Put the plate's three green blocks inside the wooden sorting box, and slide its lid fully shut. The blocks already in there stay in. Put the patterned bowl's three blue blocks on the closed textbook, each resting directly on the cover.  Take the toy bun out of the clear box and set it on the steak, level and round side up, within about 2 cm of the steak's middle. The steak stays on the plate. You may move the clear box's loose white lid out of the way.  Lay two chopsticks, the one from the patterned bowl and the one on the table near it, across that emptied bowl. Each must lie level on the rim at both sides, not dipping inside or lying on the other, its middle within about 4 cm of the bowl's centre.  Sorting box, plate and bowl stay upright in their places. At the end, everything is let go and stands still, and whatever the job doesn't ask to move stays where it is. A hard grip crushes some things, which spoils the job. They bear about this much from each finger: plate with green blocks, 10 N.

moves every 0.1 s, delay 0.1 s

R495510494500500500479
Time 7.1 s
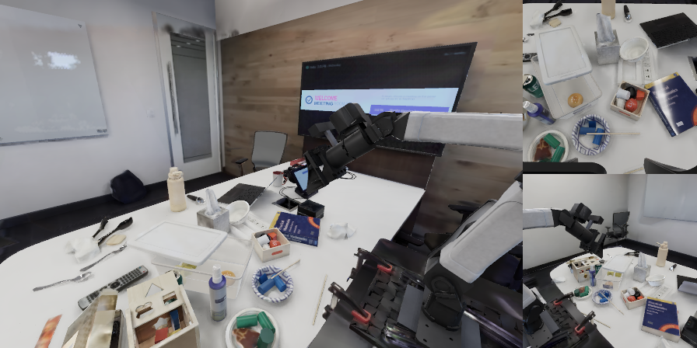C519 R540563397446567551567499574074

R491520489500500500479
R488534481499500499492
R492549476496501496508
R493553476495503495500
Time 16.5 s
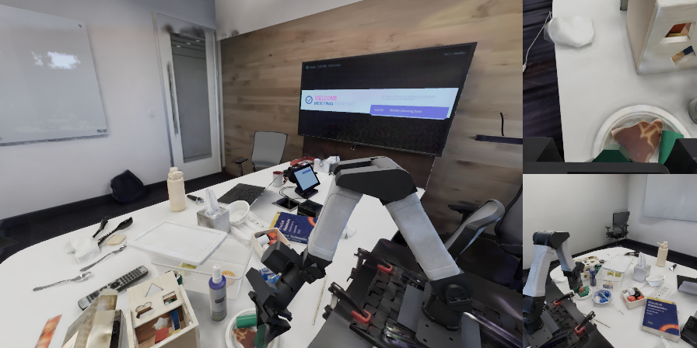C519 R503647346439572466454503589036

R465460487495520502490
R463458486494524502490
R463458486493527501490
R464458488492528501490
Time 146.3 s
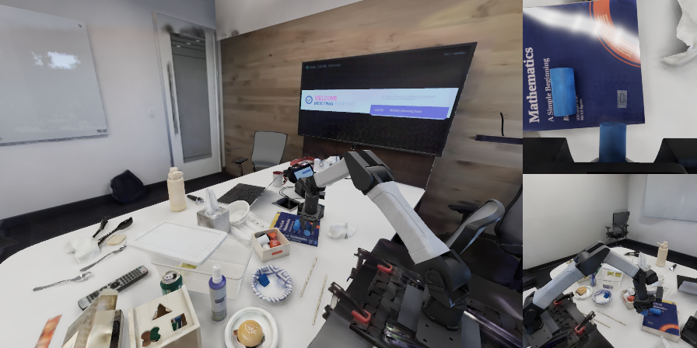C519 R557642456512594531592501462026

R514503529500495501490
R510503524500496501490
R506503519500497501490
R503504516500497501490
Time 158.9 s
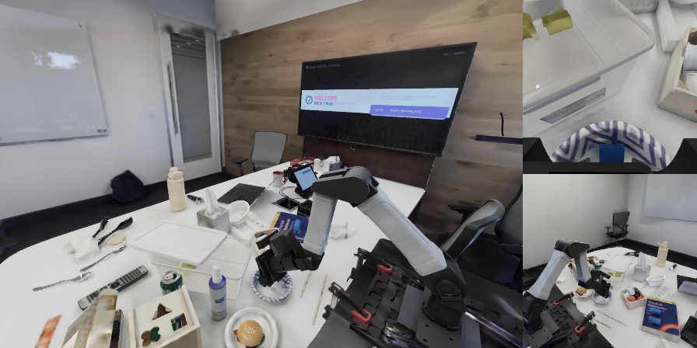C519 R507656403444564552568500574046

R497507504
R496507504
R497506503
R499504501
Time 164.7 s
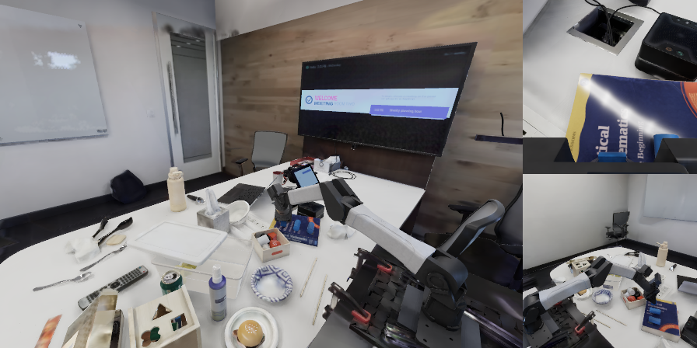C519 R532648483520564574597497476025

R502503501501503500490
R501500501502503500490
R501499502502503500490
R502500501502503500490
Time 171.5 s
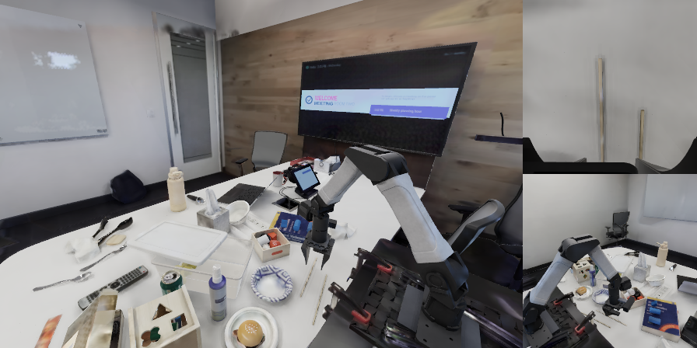C519 R553650411506600506588497452054

hold
hold
hold
hold
R498506501500499499476
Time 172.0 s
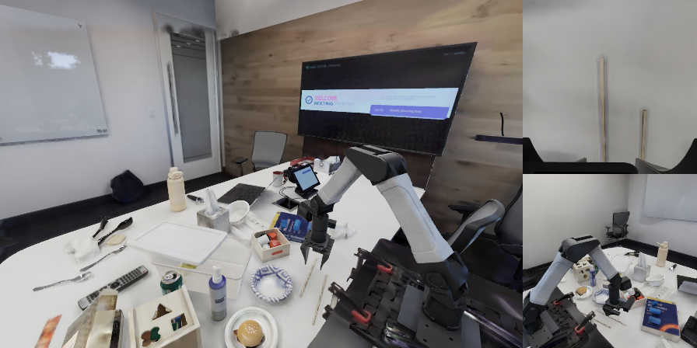C519 R553650411506600506587498451054

R496512503500499500476
R495517505500499500490
R494518506500499500508
R495512506
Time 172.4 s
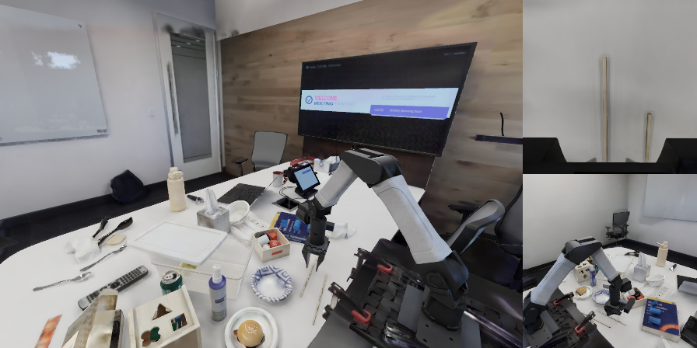C519 R552654412507600505588496452031

R496510505
R497509504
R498510503
R499508502
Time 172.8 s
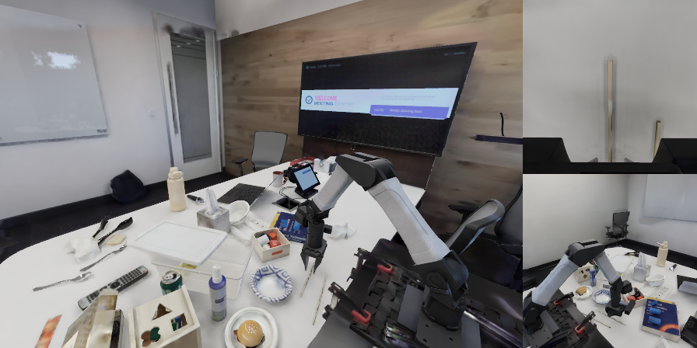C519 R551658412507600505588497452029

R499507502
R499507503
R499508503
R499509502
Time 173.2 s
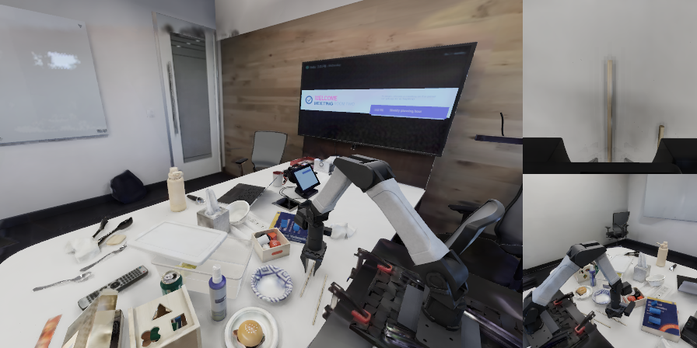C519 R551660412507600505588496452029

R499507502
R499503503
R499501503
R498500504
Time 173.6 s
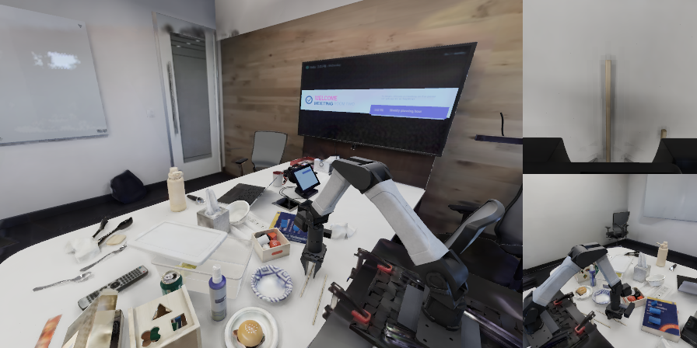C519 R551662412507600505588496452029

R499500503
R499500503
R499500502
hold
hold
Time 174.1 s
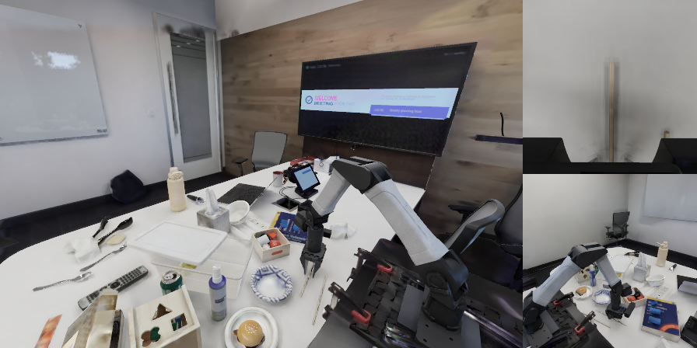C519 R551662413506600506588497452029

R500501501
R500502500
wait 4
R501502500
R501502500
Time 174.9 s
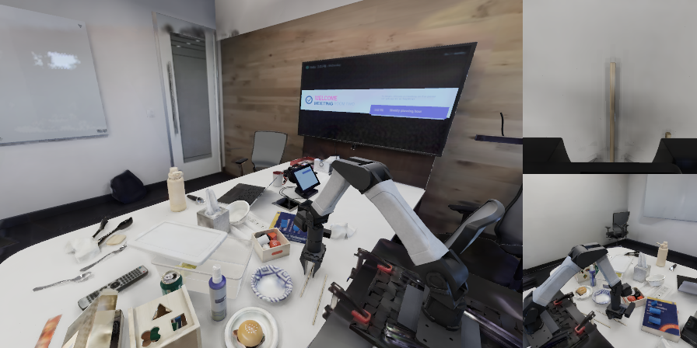C519 R551663413506600506588497452029

hold
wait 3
R500501500500500500471
R500501500500500500471
R502501498499500499485
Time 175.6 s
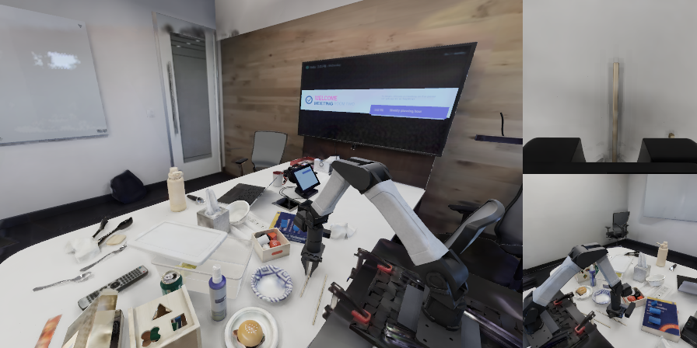C519 R550663413505600506588499452009

R503501498
R503501498
R502501498
R500482502501500500498
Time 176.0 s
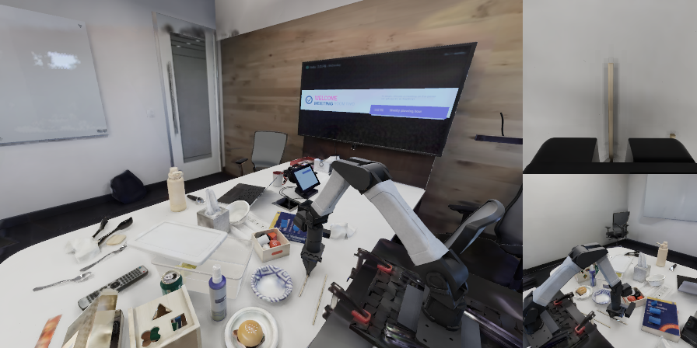C519 R550663413505600506588499453002

R497462507503500501498
R497456505503500502498
R495452509506500503498
R494454500504500502498
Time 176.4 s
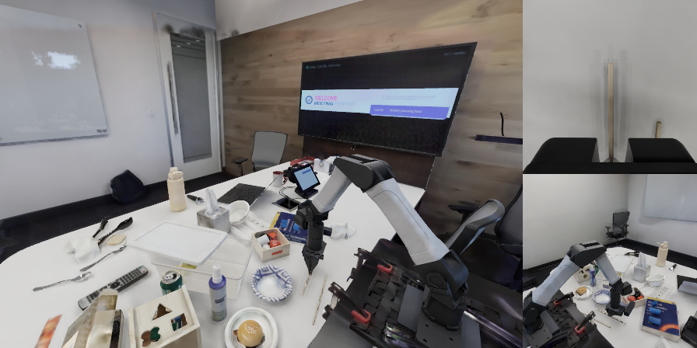C519 R551658412506600504588496453002

R497459486
R491463480500500500498
R483463480
R470461488504501503498
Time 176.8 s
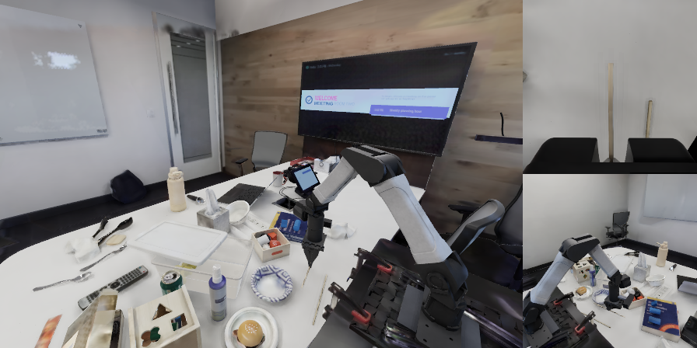C519 R549648409507600503589495454002

R461459494507502505498
R458464495507503505498
R456467496507503506498
R459481493504504504498
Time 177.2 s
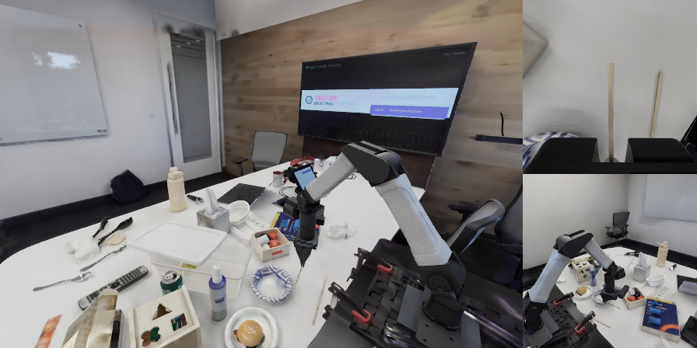C519 R539641403507600504590496457002

R461493490502504501498
R460500494502504501498
R461509495501504500498
R465513498500504500498
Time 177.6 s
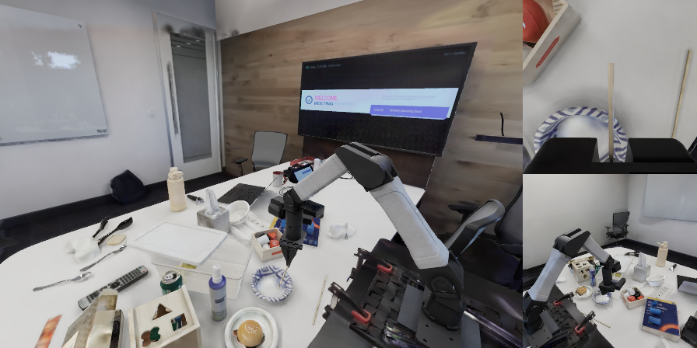C519 R526640399505600505590498457002

R465512502501504500498
R475506504502504501498
R478505503502504501498
R481505503501503501498
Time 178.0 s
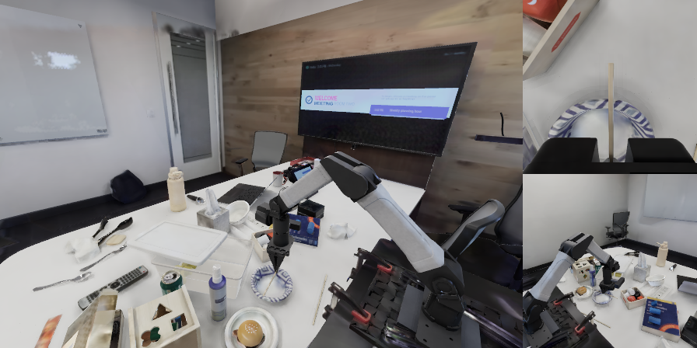C519 R516645399506600505590497456002

R483505503501503501498
R486505501
R488504501
R488504501
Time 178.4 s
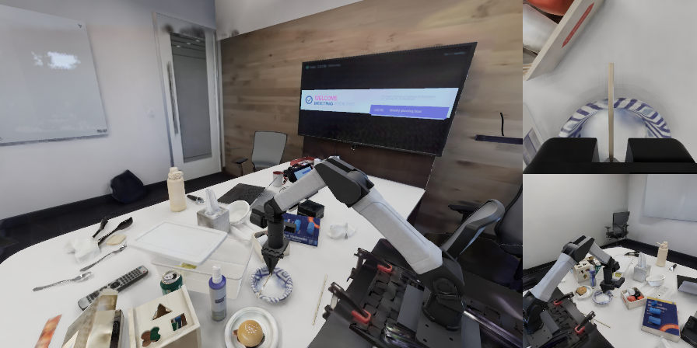C519 R512648400506600505589497455002

R490502500
R493503500
R495504501
R496505501
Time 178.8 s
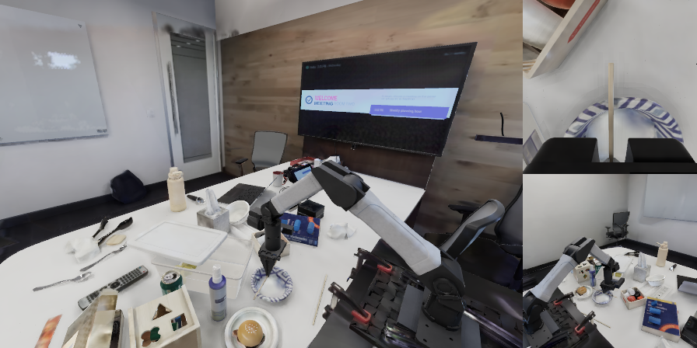C519 R510651400506600505589497455002

R496505500
R495502501
R494499502
R493496503502501502498
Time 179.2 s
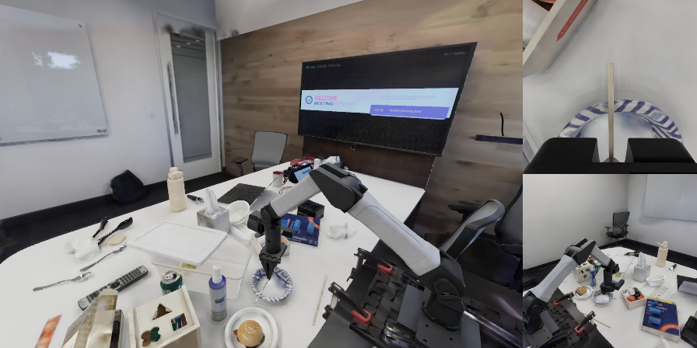C519 R511653399508600503589495455002

R493496503502501502498
R493496503502501502498
R493496503502501502498
R494496503
R496497502
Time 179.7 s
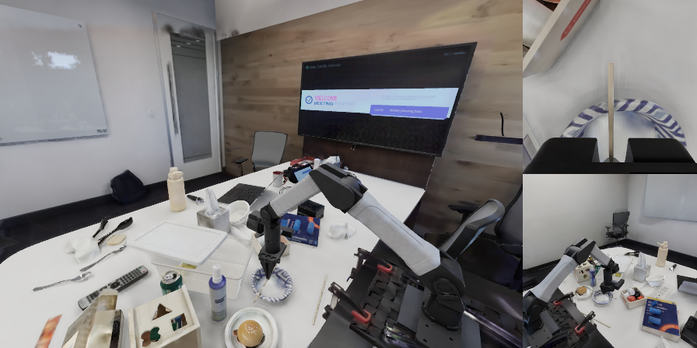C519 R510653399507600504589496455002

R498498502
R499498502
R500498502
R500498502
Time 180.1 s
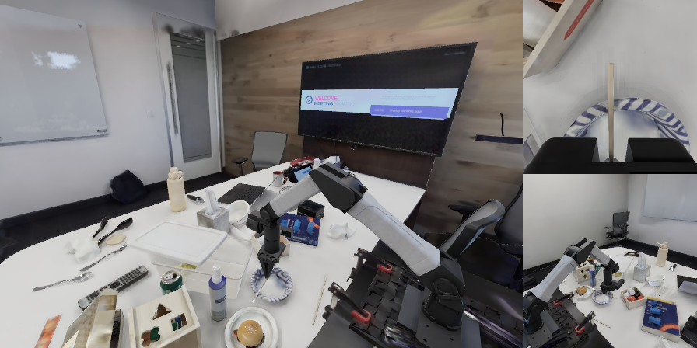C519 R509653399506600505589497454002

R500498501
R500498501
hold
hold
R499498501
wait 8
R500499500500500500522
R500499500500500500522
R500499500500500500518
hold
hold
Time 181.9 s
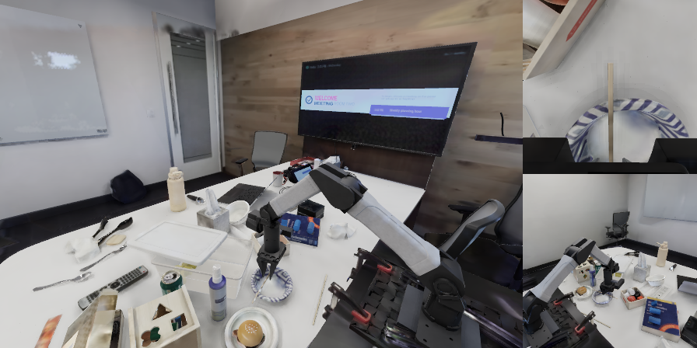C519 R509653400506600505589497454025

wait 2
R497487502501500502500
R494476505503500503500
R494472505503500503500
R495471504502500503500
R503476501501501501500
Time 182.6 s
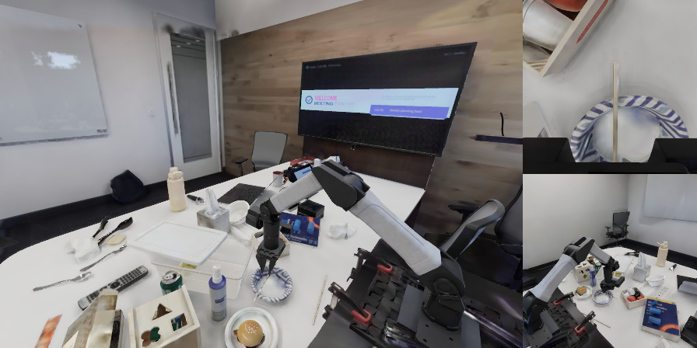C519 R508648401504600507589500454025

R511482499500501499500
R523488496499501498500
R535494493497502497500
R544502489497501496500
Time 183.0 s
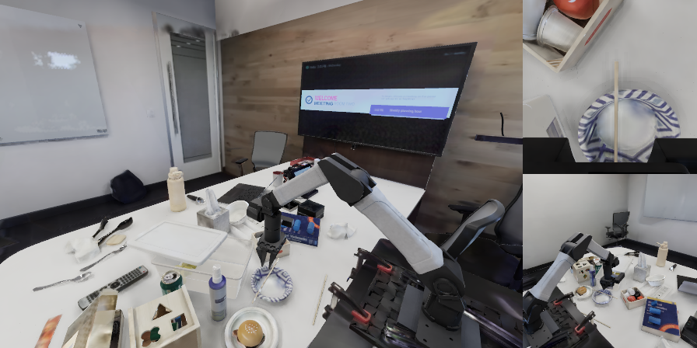C519 R509642400503600508589501454025

R546506492497501497500
R548507491498500497500
R548506490
R548506489
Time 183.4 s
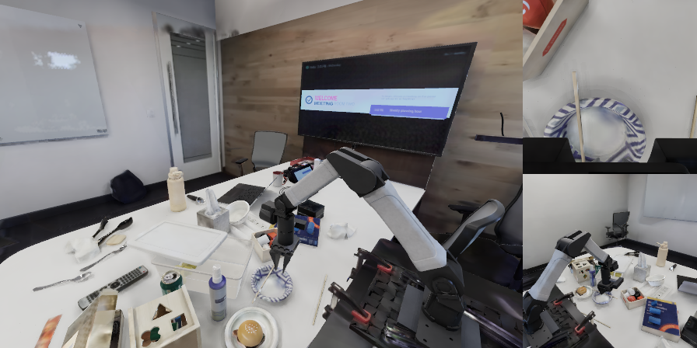C519 R521643397505600506588498452025

R549507488
R549508487
R549509485498499498500
R547510485498498498500
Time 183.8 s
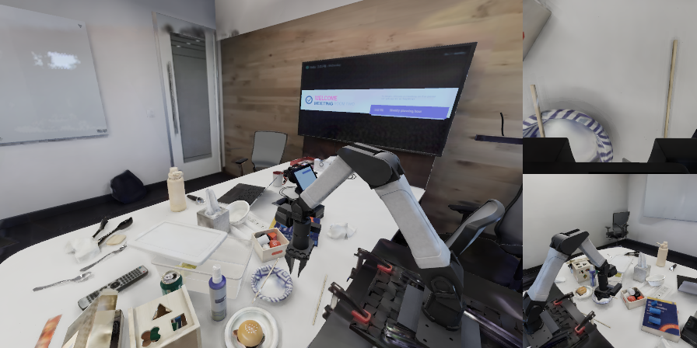C519 R532644395505600507588499452025

R544511485498497498500
R532508488498497498500
R530508487498498499500
R528507488
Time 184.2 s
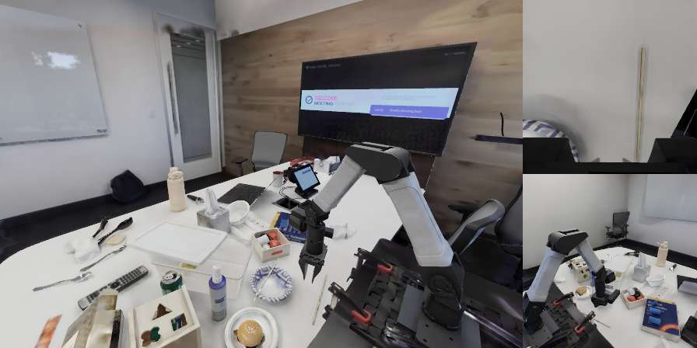C519 R544647392505600507588498453025

R530507487498498499500
R524506488497498498500
R520505490498498499500
R518505491
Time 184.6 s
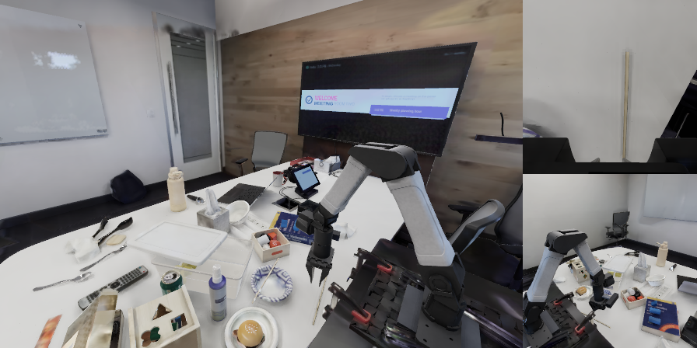C519 R550648390505600507589498454025

R520505490
R520505489497500499500
R519505489
R517504490
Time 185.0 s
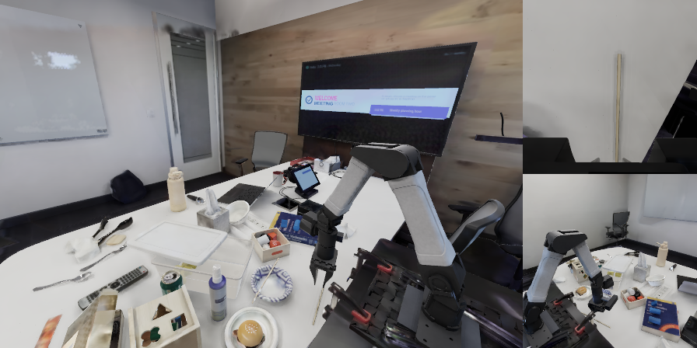C519 R553649389505600507589499455025

R516504490
R514503491
R512503491
R510502492
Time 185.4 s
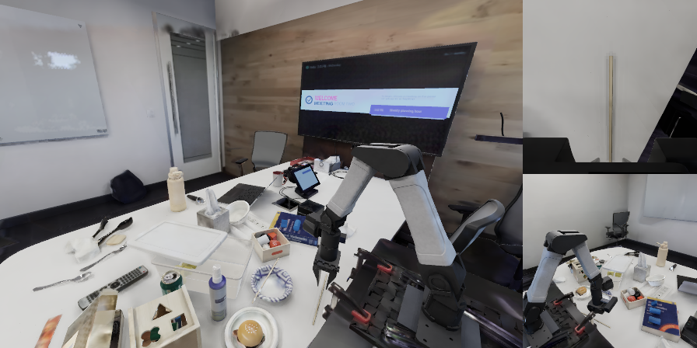C519 R555650388505600507589498455025

R509502492
R509502492
R509502492
R507502493
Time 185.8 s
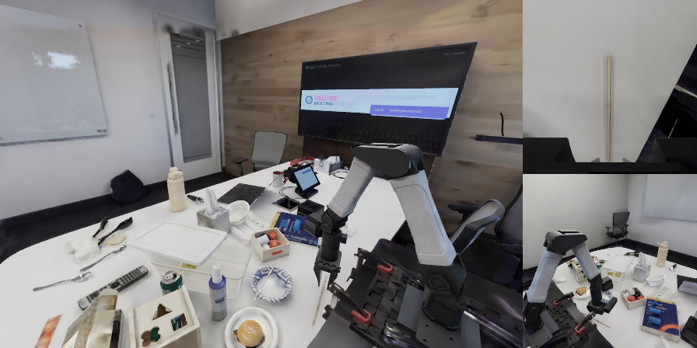C519 R556650388505600507589498455025

R503501496
hold
hold
hold
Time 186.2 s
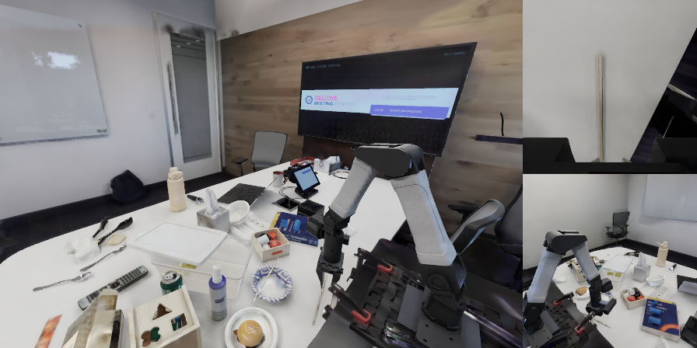C519 R558650387506600505589497455025

hold
R495509506500500500505
R491516512500500500505
R491517512
R492520511
R492520510
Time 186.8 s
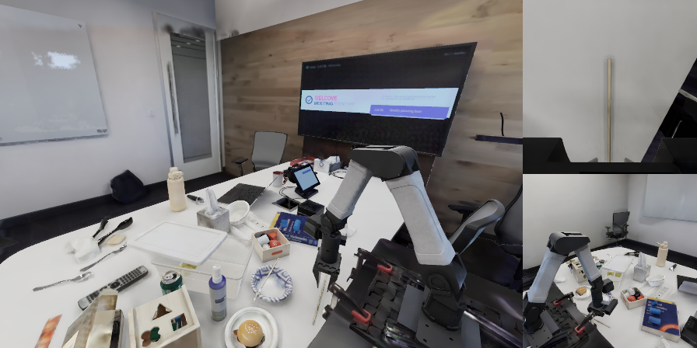C519 R556653389505600506589498455029

R494518508
R496518505
R498517503
R498517503
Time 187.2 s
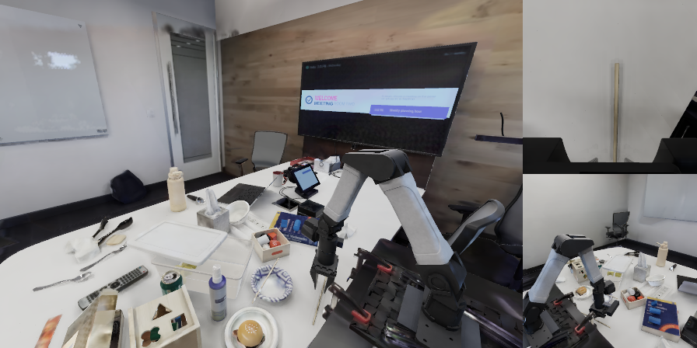C519 R555657391505600506589499455029

R499515502
R500514500
R501513499
R503513496
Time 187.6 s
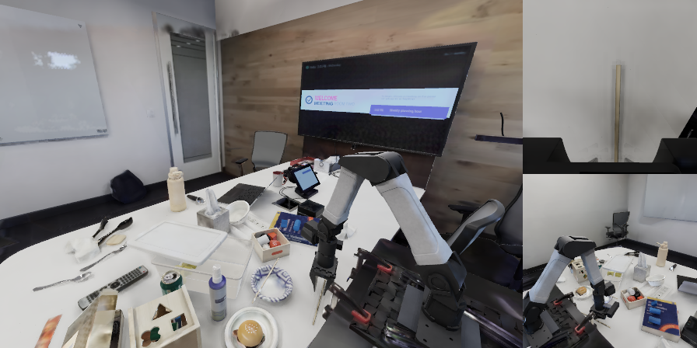C519 R554659391504600507589499455029

R505513493498500498500
R507513491497500497500
R508512490496500497500
R507512490496500497500
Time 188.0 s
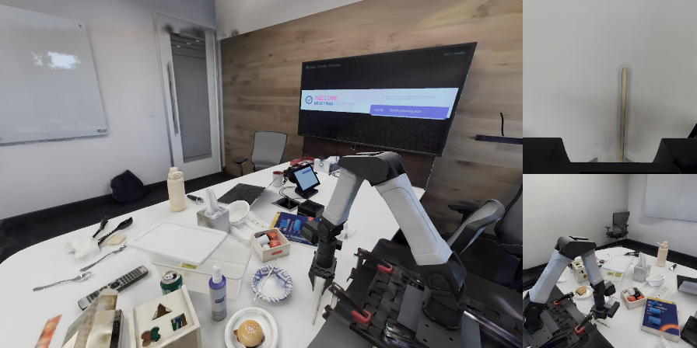C519 R554660392503600509589501455029

R507511491497500497500
R507511491497500497500
R507511491497500497500
R506509493497500497500
R503505496
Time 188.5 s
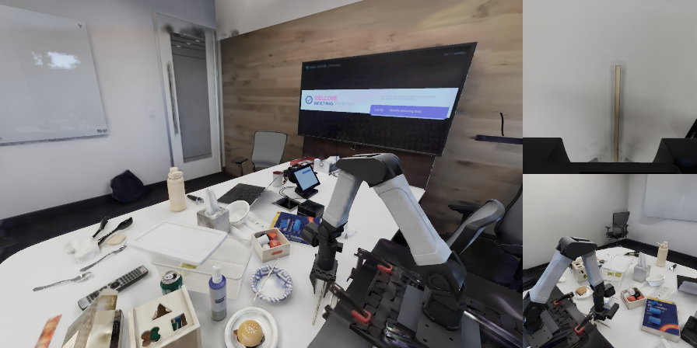C519 R555662390505600506589499455029

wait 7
R498499502
R499499502
R498499502
R498499502
R498500502
hold
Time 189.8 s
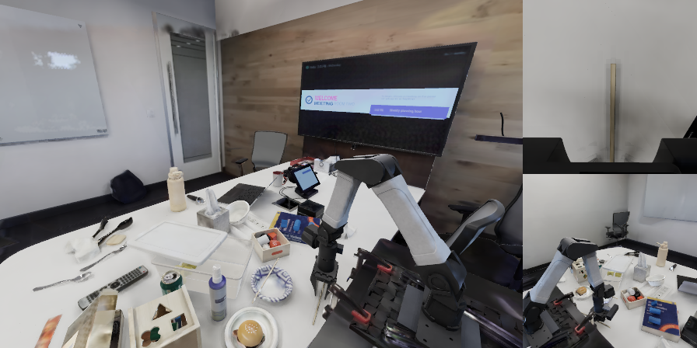C519 R556663390505600505589498455029

hold
hold
hold
R500502500
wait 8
R501501500500501500470
R501501500500501500471
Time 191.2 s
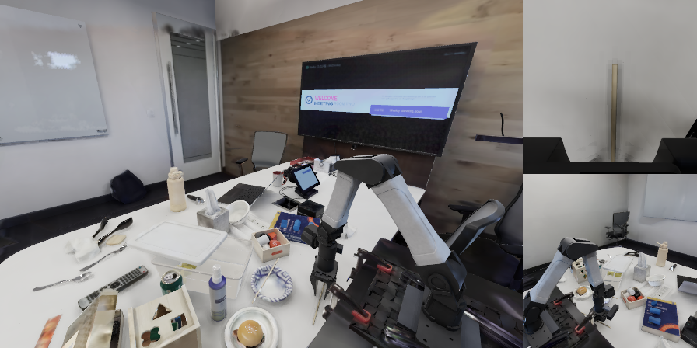C519 R555663390505600506589498455022

R503501498500500499485
R503501497
R503501497
R504501498
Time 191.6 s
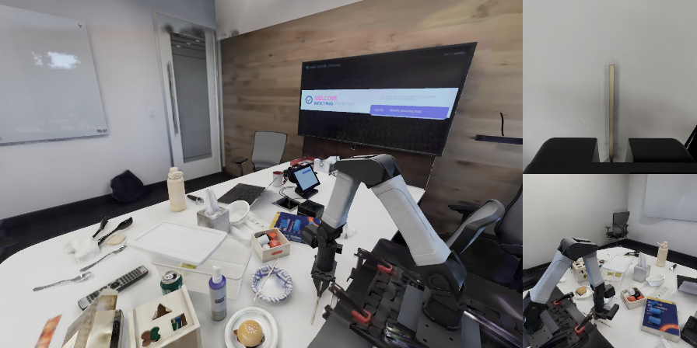C519 R555663390505600506589498455002

R502488500501500500498
R500474501
R498461504503500501498
R491452513506500504498
R484455516507500505498
R482461512505500504498
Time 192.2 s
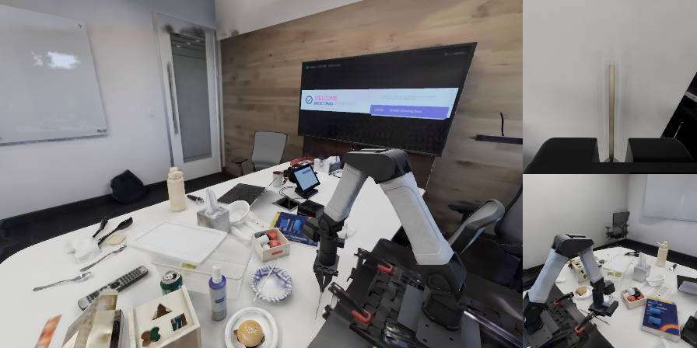C519 R556654389506600504589497455002

R473466509504499503498
R460464511505498504498
R450461516507498506498
R449460518508500507498
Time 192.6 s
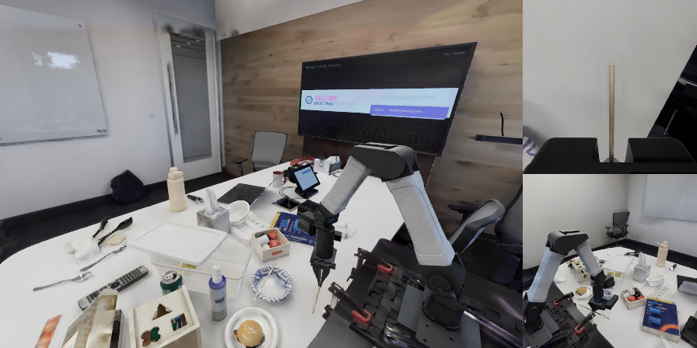C519 R551647388508600502590493456002

R452471515505501505498
R456481510503502503498
R453489510503502502498
R455496507
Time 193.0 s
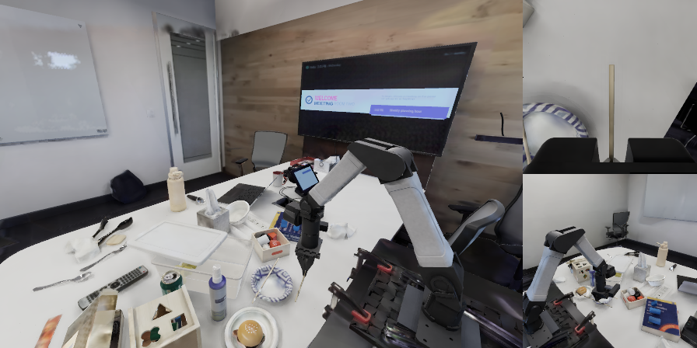C519 R538640392506600504590496457002

R455502506
R454503508502501502498
R466501507502501503498
R471503506502501502498
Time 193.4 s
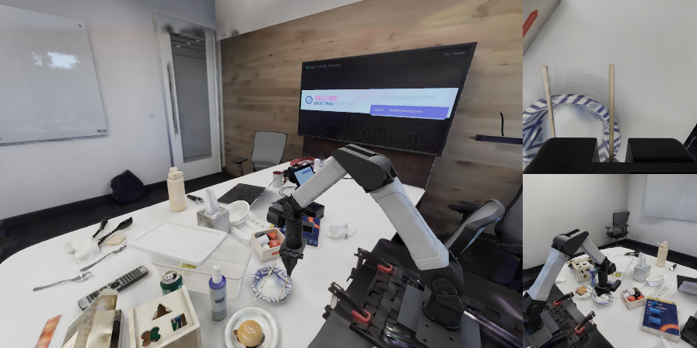C519 R526643393507600504590495456002

R474505506
R476504506
R479505504502501502498
R482504504
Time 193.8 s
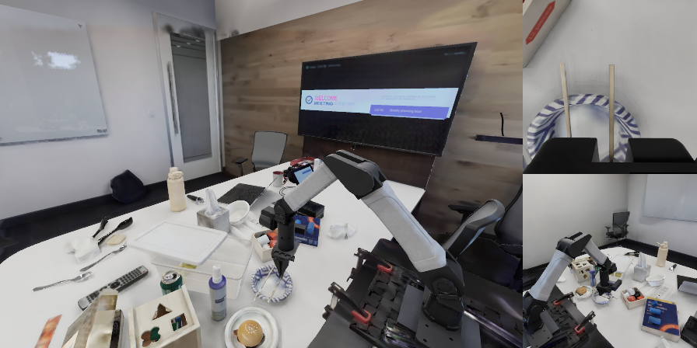C519 R520647394507600504589496455002

R482504505
R485501503
R487501503
R488501503
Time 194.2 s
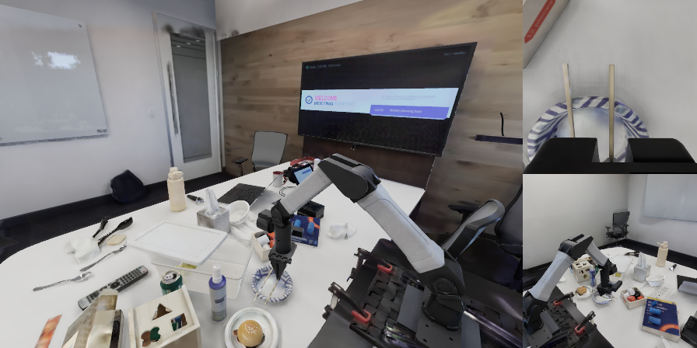C519 R519650395507600504589495454002

R489503503
R489503504502500502498
R488503505502500503498
R487500505502500503498
